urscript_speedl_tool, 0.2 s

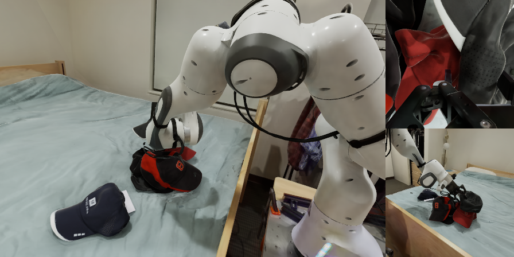R -64 411 871, -18 68 71, -4 -73 69, 60. Camera 565, 4 41 91, 100 -9 0

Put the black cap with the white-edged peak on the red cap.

speedl(in_tool([-0.003, -0.021, 0.019, 0.00, 0.00, 0.00]), a=5)
rq_move(197)
